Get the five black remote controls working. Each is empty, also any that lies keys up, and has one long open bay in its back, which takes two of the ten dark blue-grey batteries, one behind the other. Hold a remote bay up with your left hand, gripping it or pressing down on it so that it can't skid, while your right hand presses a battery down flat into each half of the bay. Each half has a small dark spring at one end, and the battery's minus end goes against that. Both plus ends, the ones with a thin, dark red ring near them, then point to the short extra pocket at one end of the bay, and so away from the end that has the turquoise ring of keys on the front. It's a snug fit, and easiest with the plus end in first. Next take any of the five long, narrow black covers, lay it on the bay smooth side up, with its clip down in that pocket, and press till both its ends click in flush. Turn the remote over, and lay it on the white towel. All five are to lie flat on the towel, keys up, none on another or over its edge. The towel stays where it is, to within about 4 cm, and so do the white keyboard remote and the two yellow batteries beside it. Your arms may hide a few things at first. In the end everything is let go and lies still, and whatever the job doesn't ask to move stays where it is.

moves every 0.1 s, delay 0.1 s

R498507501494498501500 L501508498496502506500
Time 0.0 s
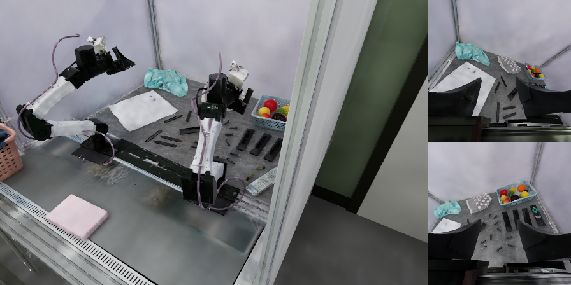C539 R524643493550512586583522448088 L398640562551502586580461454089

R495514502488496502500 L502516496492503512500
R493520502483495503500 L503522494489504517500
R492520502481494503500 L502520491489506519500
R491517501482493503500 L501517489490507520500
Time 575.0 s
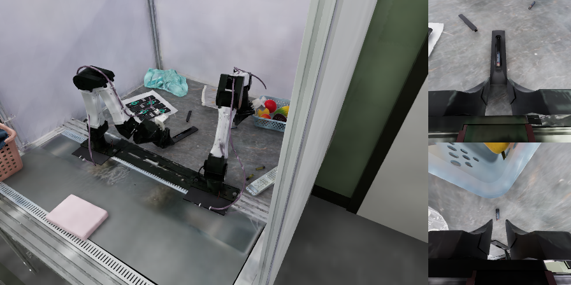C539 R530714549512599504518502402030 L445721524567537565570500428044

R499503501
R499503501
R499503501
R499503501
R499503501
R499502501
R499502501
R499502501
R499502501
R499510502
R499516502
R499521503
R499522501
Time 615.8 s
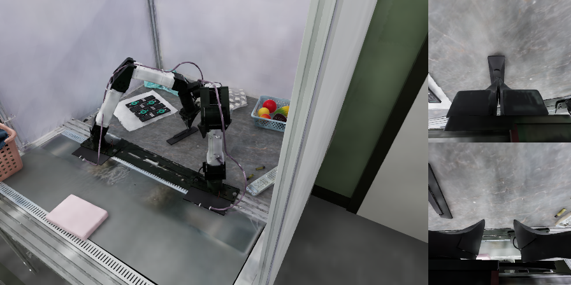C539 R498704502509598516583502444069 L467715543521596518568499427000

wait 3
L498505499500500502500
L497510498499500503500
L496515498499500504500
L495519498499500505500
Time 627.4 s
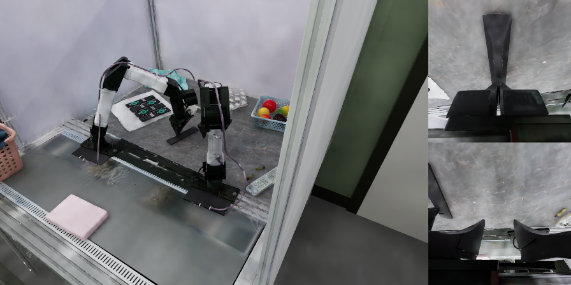C539 R498704502509598516583502444069 L454718532513598514569501428000

L486473521508500487500
L481484523509500489500
R491501510499502501500 L477491530511500490500
R481502520498503502500 L479495534513501489500
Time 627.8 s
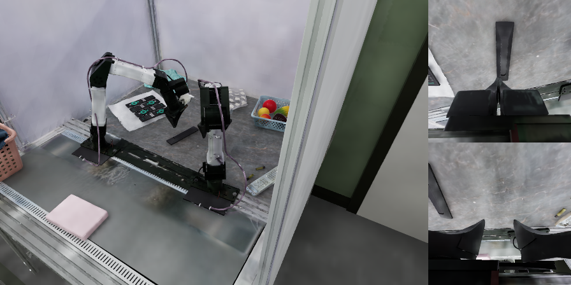C539 R498704502509598516583502444069 L450707536527594519570495429000

R473503529498504503500 L475499538515501489500
R476499525499503503500 L484499530512501492500
R475498525500505503500 L487496532513502490540
R473497527500506504500 L487496533514502489540
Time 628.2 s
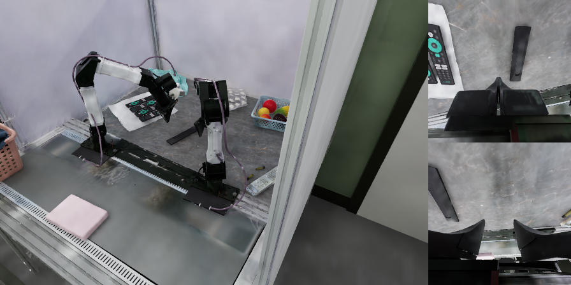C539 R493707508508599512582500442069 L442705545534589529570496429004

R467498532499506505500 L477499537515502489540
R473500522498504504500 L483498530512501491532
R473500519497505504496 L488494532513502490528
R472500519497505505500 L488496532514503489517
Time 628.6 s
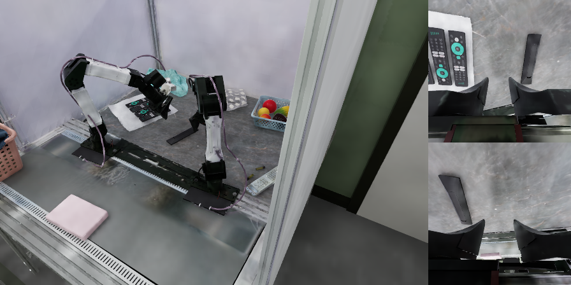C539 R486708517507599511579501439069 L434703553542583538571496430061

R467500527498505505500 L479499535515503489500
R473501519498504505500 L484499528512503491500
R472501518497504504500 L488494529513504490500
R472500519497505505500 L490494530513505489500
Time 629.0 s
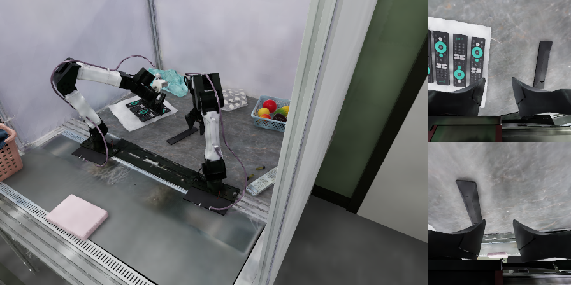C539 R480709524505599509577502436066 L425702562547574548572499431070

R469500524497505505500 L485498530513505489500
R472502518497504504500 L486497527511504490500
R475502513496504504500 L499496516509506492500
R478501509496503503500 L508497508507507495500
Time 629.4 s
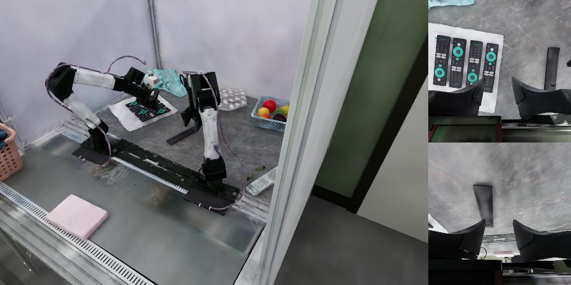C539 R473711532503600508574503433066 L418701570552566555573499432070

R479499509496503503500 L510500503504506497500
R481500507496502503500 L508503501503504498500
R483500504496502503500 L507504501502503498500
R485499502497502503500 L506504501502503498500
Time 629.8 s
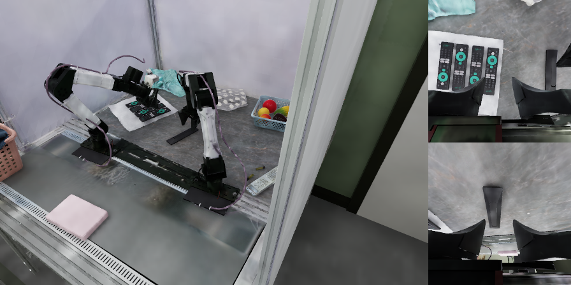C539 R469712536502600507572504431066 L419700571555563555571499430070

R486498501497502503500 L506504501502503498500
R485498502497501503500 L505503501
R485498503497501502500 L503502501
R486499501497500502500 L502502501
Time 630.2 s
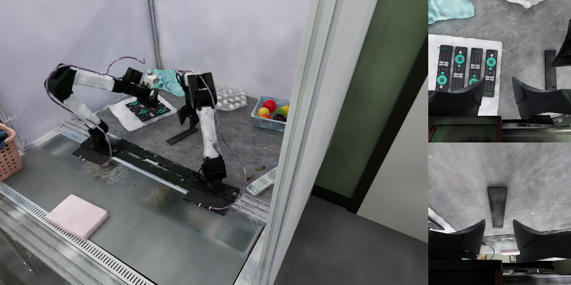C539 R467712539500600506571504430066 L420700572557561555569500428070

R488499498497500502500 L500503500
R491498495497500502500 L499503499
R492497496 L499502499
R492497496 L499501499
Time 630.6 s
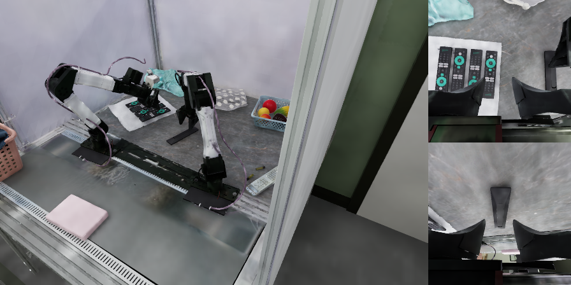C539 R466713539500600505571503429066 L421700572558560555569500428070

R492496497
R493497497
R495499497
R498500497
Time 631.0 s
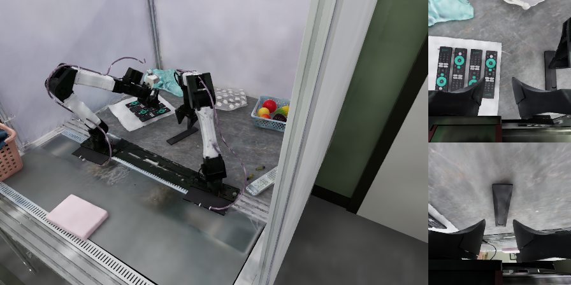C539 R464712539499600504571504429066 L421700572558560555569500428070

hold
hold
hold
hold
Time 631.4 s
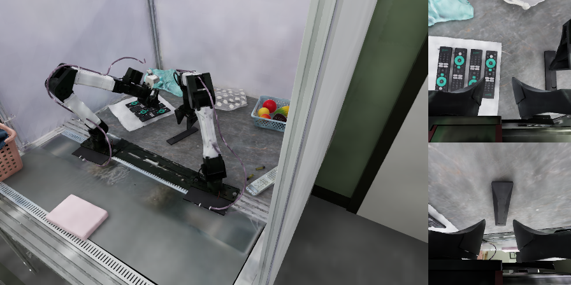C539 R464712538498600503571503429066 L421700572558560555569500428070

hold
R501510499
R502517498
R502522497500501499500
R502521496
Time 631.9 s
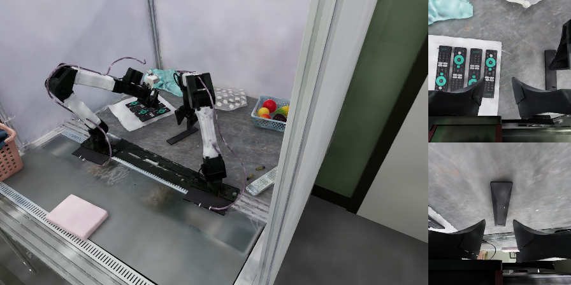C539 R464714537499600502571502429066 L421701572558561554569500428070

R502518499
R501516500
R502516500
R502516499
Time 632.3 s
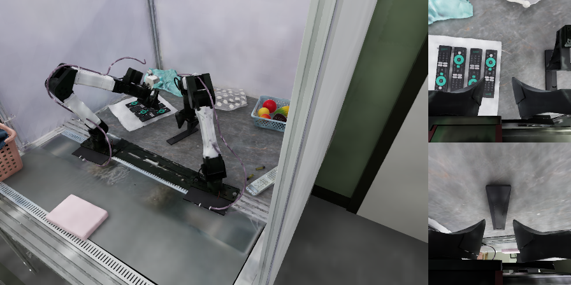C539 R464718537499600501570502429066 L421701572558561554569500428070

R502514499
R502514499
R502514500
R502514499
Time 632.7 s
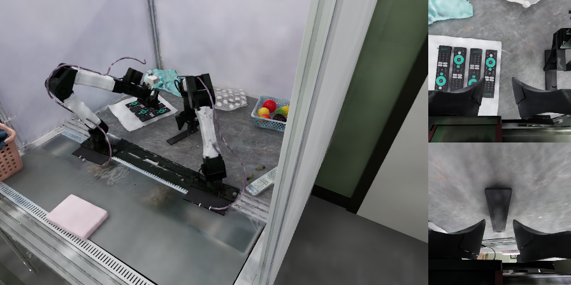C539 R464720537499600502570502429066 L421701572558561554569500428070

R502512499
R502509498
R502506499
R502506498
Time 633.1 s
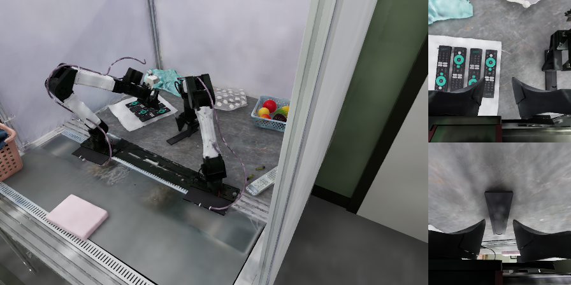C539 R464722537499600502570503429066 L421701572558561554569500428070

R502506498
R502506498
R502505498
R502503499
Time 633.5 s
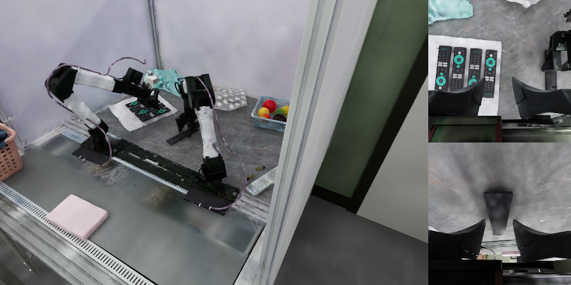C539 R464723536499600502570502429066 L421701572558561554569500428070

hold
hold
hold
hold
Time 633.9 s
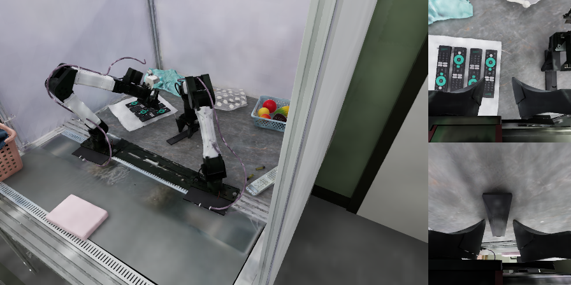C539 R464723536499600502570502429066 L421701572558561554569500428070

hold
hold
R500499500500500500460
R500499499500500500460
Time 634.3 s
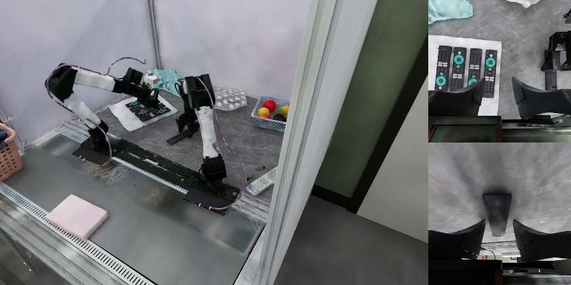C539 R465724536499600502570502429061 L421701572558561554569500428070

R500499499500500500460
R500499499500500500460
R500499499500500500460
R500499499500500500460
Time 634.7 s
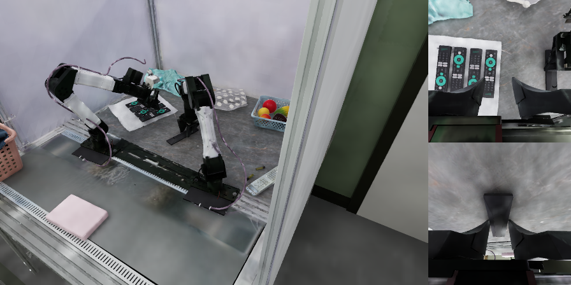C539 R465724536499600502570502428043 L421701572558561554569500428070

R499484503504500502490 L501497500494500496500
R498470506508500503490 L503495500488500492500
R497467506509500503490 L503495500487500491500
R495457514514500507490 L505492501484499488500
R492452520517500511490 L507491498481500486500
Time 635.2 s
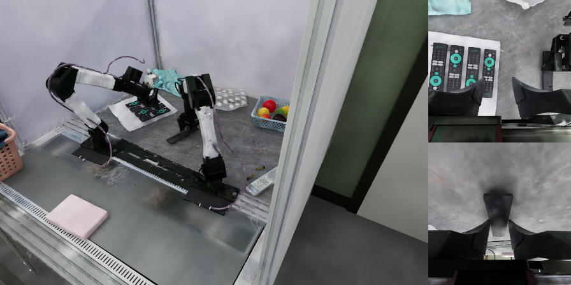C539 R465722536499600504570503428043 L421701572559562551569492428070

R490456524518499516490 L508489497478501483500
R487461528519498521490 L509488497477501482500
R486467531519497525490 L509488495476502481500
R486469533519496527490 L510488493475503481500
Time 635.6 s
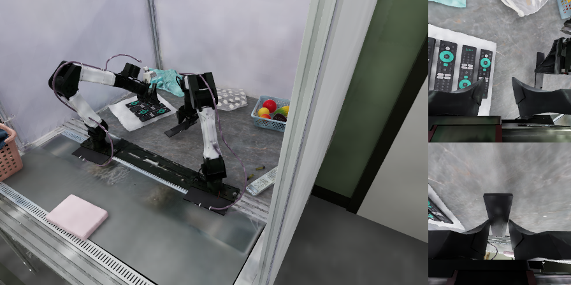C539 R463713540489598517568520430043 L422699573567562541569469435070

R484466536521495528490 L510487493475503480500
R481462537523495529490 L510485493475502480500
R479458538524494529490 L510484492475502480500
R479455539525494529490 L510483493475502480500
